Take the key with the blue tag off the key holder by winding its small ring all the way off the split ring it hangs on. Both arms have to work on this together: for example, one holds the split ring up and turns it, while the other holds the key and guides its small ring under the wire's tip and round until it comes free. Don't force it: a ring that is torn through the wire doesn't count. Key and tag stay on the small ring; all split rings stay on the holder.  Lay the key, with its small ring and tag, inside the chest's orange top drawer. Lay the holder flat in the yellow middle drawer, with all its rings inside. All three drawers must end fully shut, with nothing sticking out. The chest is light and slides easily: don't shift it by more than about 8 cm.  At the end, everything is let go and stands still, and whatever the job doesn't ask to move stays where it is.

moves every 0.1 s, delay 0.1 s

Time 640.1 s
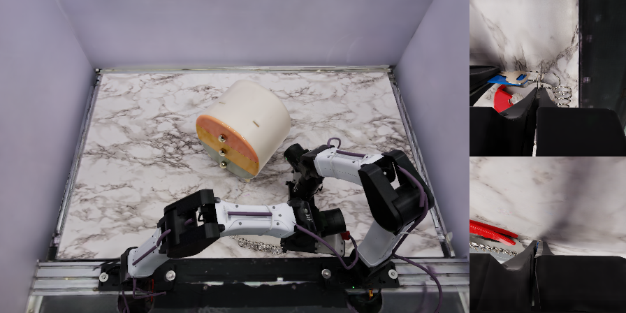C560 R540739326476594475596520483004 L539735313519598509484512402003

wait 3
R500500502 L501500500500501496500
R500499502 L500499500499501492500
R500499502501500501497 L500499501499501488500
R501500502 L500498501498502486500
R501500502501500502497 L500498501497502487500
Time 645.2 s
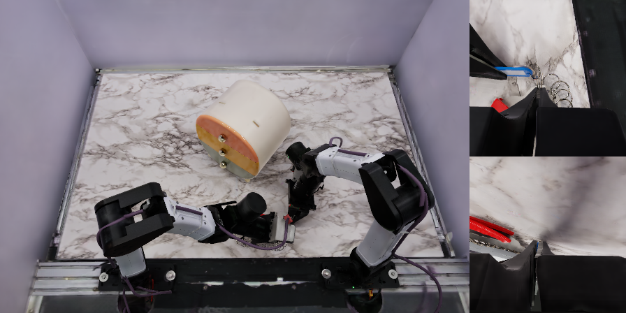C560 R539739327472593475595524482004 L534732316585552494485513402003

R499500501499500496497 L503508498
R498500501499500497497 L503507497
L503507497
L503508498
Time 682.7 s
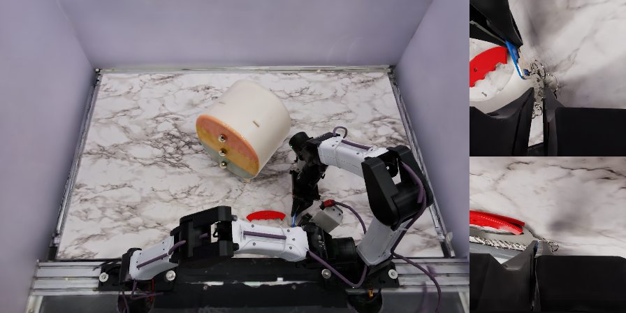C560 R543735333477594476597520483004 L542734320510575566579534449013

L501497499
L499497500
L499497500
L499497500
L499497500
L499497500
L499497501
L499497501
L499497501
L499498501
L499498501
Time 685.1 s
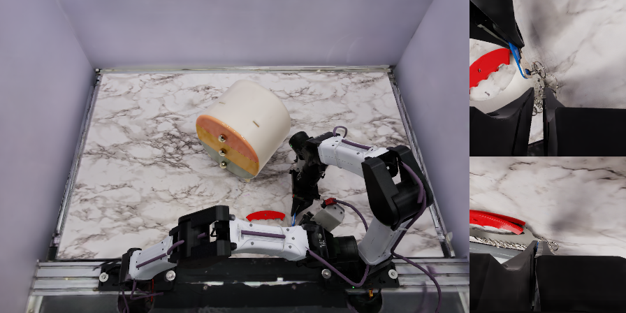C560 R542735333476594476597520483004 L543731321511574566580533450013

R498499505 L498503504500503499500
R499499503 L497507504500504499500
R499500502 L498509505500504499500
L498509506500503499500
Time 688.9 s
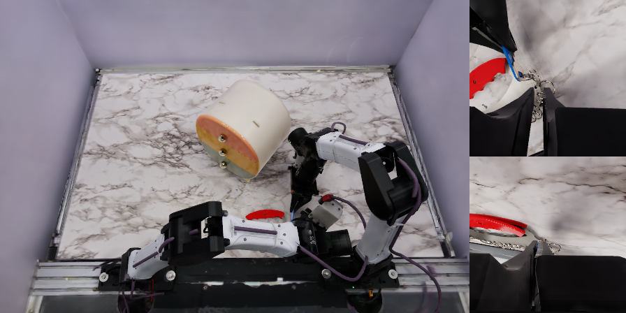C560 R542735336477594475597520483004 L544731323519573566581527447013

L497510505502497501500
L497508504502498501500
L499504503
hold
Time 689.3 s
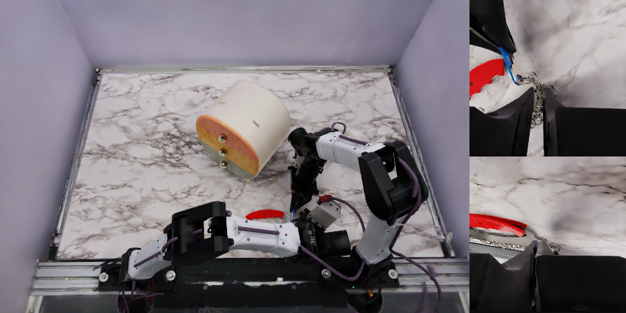C560 R542735336477594475597520483004 L544734324517572567581528449013

hold
hold
hold
hold
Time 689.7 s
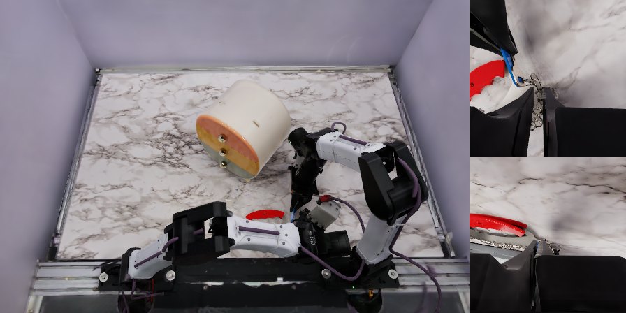C560 R542735336477594475597520483004 L544734325517571568582529450013

L500500500500500500495
L500500500500500500495
R500500500 L500500500500500500495
L500500500500500500495
R501500500 L500500500500500500495
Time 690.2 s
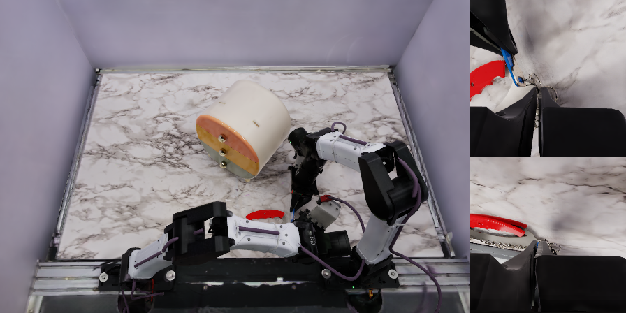C560 R542735336477594475597520483004 L544734325517571568582529450005

R501499499 L500499500
R501499499
R502499499 L500498500
R502499499 L500498500499500500508
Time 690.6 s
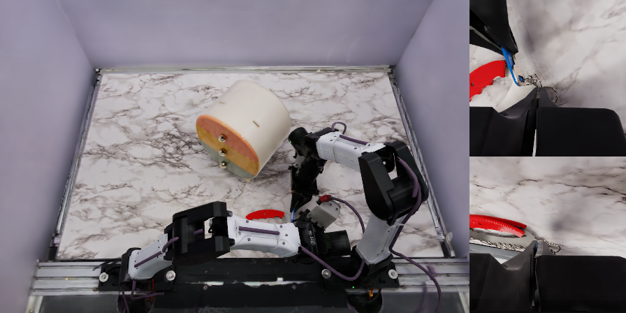C560 R542735336477594476597520483004 L544734325517571568582529450003

R502499499
R501499498
R501499498
R501499498
R501499498
R501499498
R501499498
R501499498
R501499498
R501499498
R501499498
R501499498
R501499498
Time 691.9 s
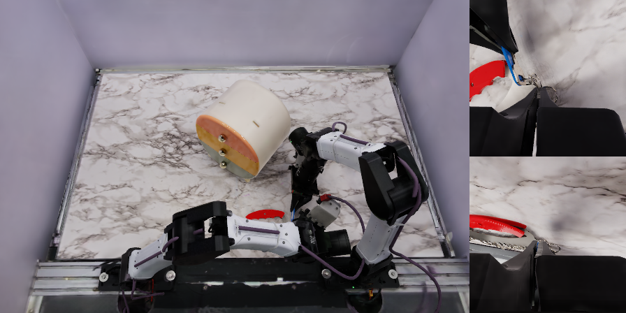C560 R542735336476594476597520483004 L544734325517572568582528450004

R501499498
R501500498
R501500498
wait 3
L500499499500503500500
L500499499499506501500
R501500500 L500499499497511501500
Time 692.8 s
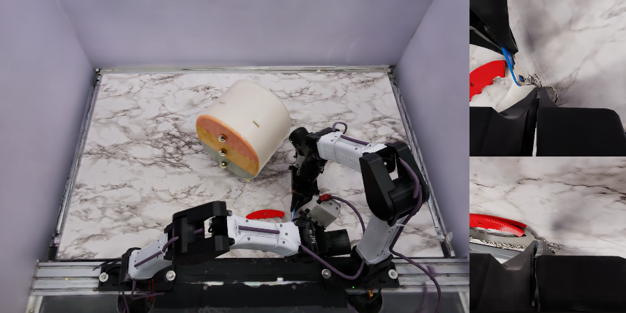C560 R543735336476594476597520483003 L544734325517572567582528450004

R502499500 L500499499495516500500
R502499500 L500499499494519500500
R503500501 L501499498493521501500
R503500501 L501499498494522502500
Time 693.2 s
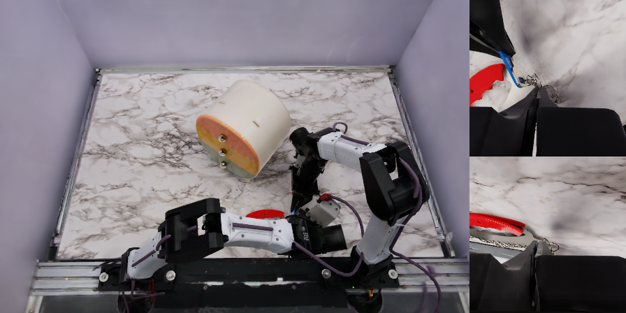C560 R543735336476594476596521483003 L544734325524575562575526440004

R503500500 L502499497495521502500
R503500500 L501499497495519501500
R503500500 L502499497496517501500
R503500500 L501499497497512500500
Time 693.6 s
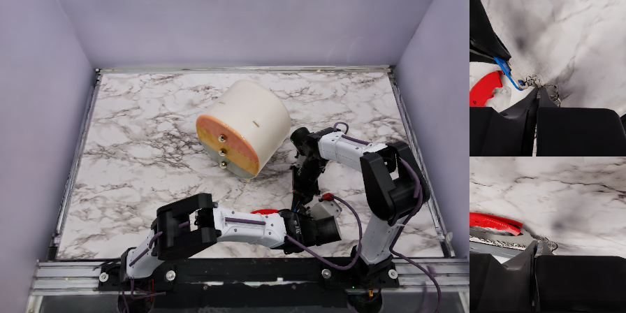C560 R543735336475594475596520482003 L544734325531579553564524427004

R502501501 L501499497499509500500
R502501501 L501499497500506500500
L501499497500505499500
L501499497500504499500
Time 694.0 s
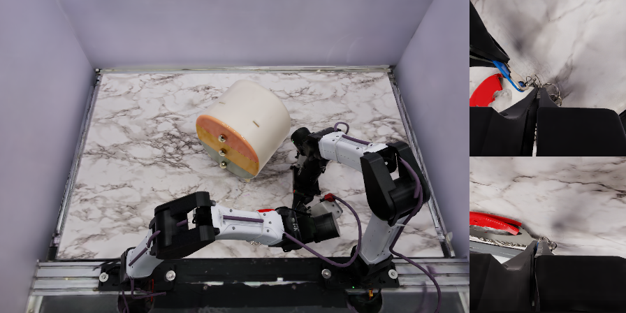C560 R543734336475594475596521482003 L544734325533580550560523423004

L500499497500503499500
L500499498
hold
hold
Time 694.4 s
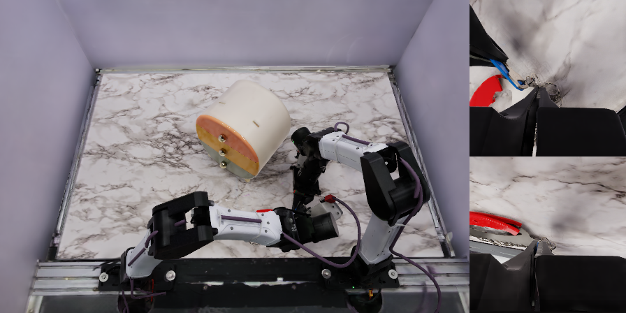C560 R543734336475594475596521483003 L544734324535580549558523421003

hold
hold
hold
R500500501 L500499500500500500514
L500499500500500500510
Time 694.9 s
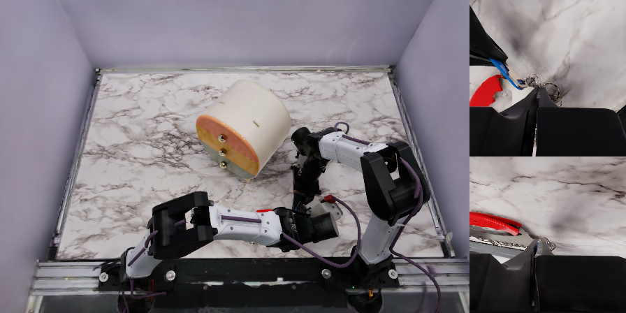C560 R544735336476594475596520483003 L544734324535580549557523421005

R499499501 L500499500500500500508
R496498500
R495498499 L501501500
R495498500 L501502501
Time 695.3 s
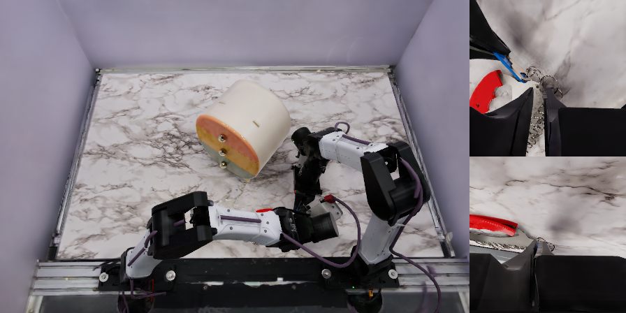C560 R545735336478595476597518484003 L544734324535580549557523421014

R496498500 L501502502
R496498500 L502503502
R496498500 L502503502
R496498500 L502503502
R497498501 L502503501
R498499501 L502503501
R499499501 L502503502
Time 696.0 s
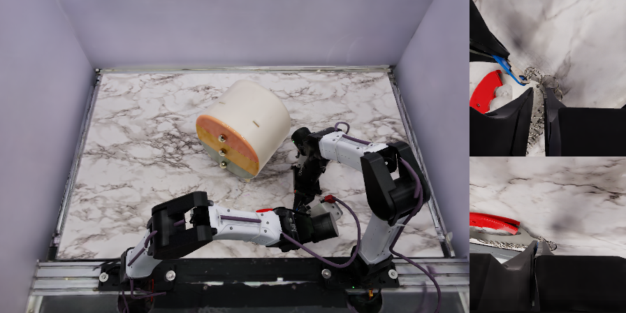C560 R544735336477594476597520483003 L544734324535580549557523421014

L502503502
L502502501
L502502501
L502502501
L502502501
L502502501
L502502500
L502502499
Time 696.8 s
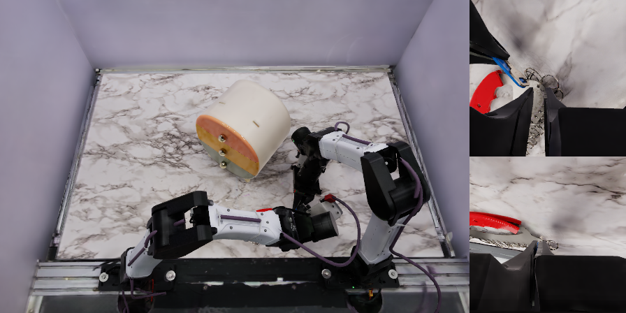C560 R544735336476594476597520483003 L544734325536580549557523421014

L501502499
L501502499
hold
hold
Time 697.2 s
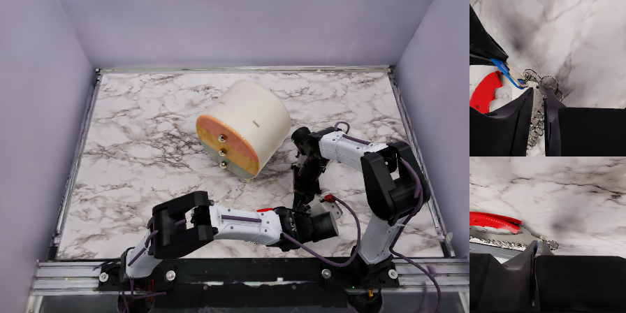C560 R544734336476594476597520483003 L544734325536580549557523421014

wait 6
R501500500500504500498 L499498499
R503500500500507500498 L497496497
R505500499500513500498 L496495497
R506500497500517500498 L494493496500501499500
R507501495500520500498 L494492497501502499500
R506502495500521501498 L494492498502503498500
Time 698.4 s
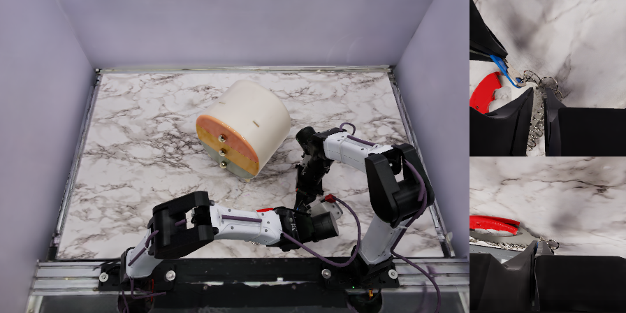C560 R545734337475594478594519472003 L545734325536580549557523421014

R505502495501521501498 L493492499502504498500
R504503495501521501498 L492491499503504498500
R503502495501521501498 L493491499503505498500
R503503496501522502498 L493491499503505498500
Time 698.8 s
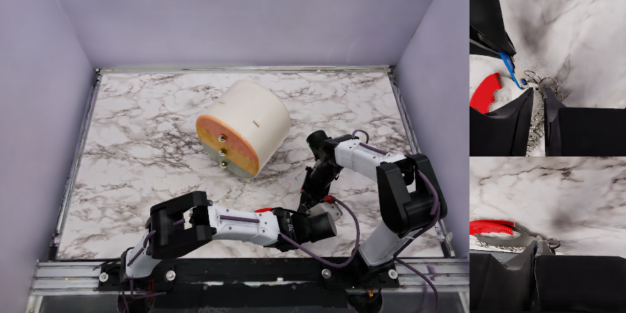C560 R548734335472595484587518454003 L545734325539578549556523420014

R504504496500522502498 L493491500503505497500
R504504495500522502498 L493490500503505497500
R503503496501522502498 L494490500503505497500
R503503495501522501498 L494490500503505498500
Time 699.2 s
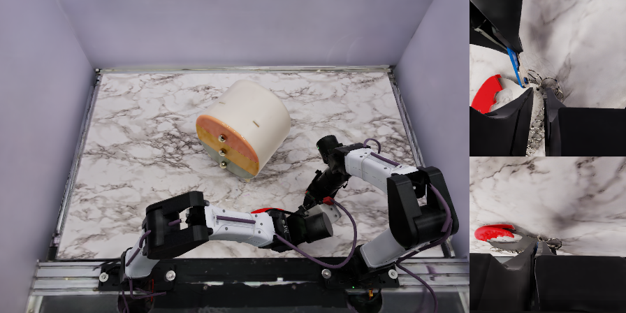C560 R550734334469595490575518437003 L544734325542576549553523418014

R503503495501522501498 L495490500504505497500
R503504495500522501498 L495489500504505497500
R504505495500522501498 L495489500504505497500
R504506494500522501498 L495489500504505497500
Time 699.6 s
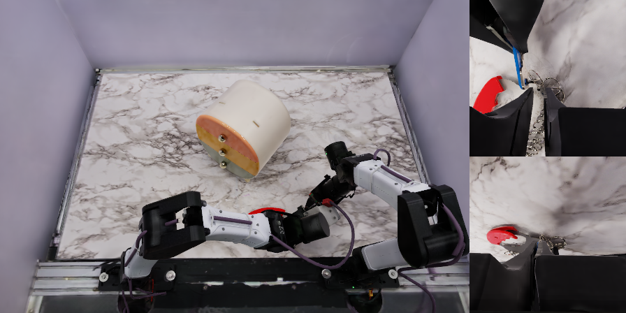C560 R551733333467594498560519423003 L544734325546575549550524417014

R504506495500519501498 L496489500503504497500
R503506496499516500498 L496489500503504497500
R502506497499511500498 L496490500502503497500
R501507498499507499498 L496490500502502497500
